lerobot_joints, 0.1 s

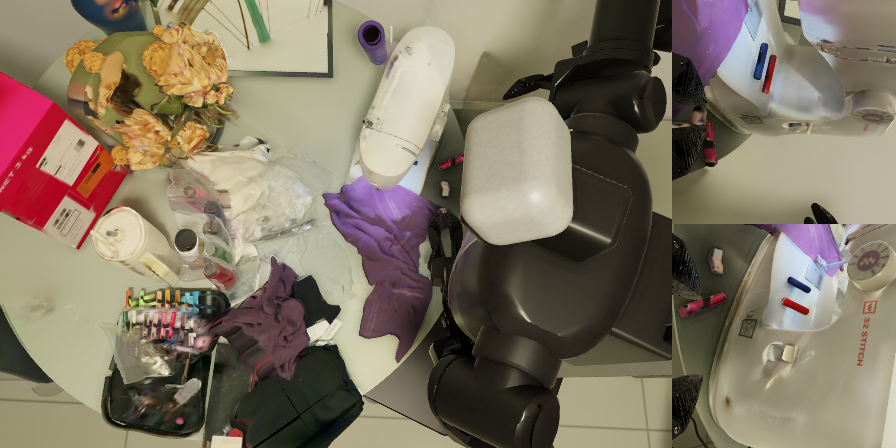R joints 45 -107 71 -105 -21 -75 -52, 96 -407 177, 69 33 -64, 43 -91 0, 59. L joints 37 17 -37 -103 -12 -17 -18, 129 -147 101, 43 -89 -16, -89 -45 11, 15. Camera 192 287 1258, 12 -26 -96, -90 -43 0
{"right_j1.pos": 45.4, "right_j2.pos": -106.6, "right_j3.pos": 71.0, "right_j4.pos": -104.7, "right_j5.pos": -20.9, "right_j6.pos": -75.4, "right_j7.pos": -52.3, "right_grip.pos": 64, "left_j1.pos": 37.1, "left_j2.pos": 16.7, "left_j3.pos": -36.6, "left_j4.pos": -102.9, "left_j5.pos": -11.8, "left_j6.pos": -17.3, "left_j7.pos": -18.4, "left_grip.pos": 16}

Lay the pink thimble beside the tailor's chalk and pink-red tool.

{"right_j1.pos": 45.4, "right_j2.pos": -106.6, "right_j3.pos": 71.0, "right_j4.pos": -104.7, "right_j5.pos": -20.9, "right_j6.pos": -75.4, "right_j7.pos": -52.3, "right_grip.pos": 64, "left_j1.pos": 35.0, "left_j2.pos": 16.9, "left_j3.pos": -40.1, "left_j4.pos": -102.1, "left_j5.pos": -12.2, "left_j6.pos": -15.6, "left_j7.pos": -15.6, "left_grip.pos": 0}
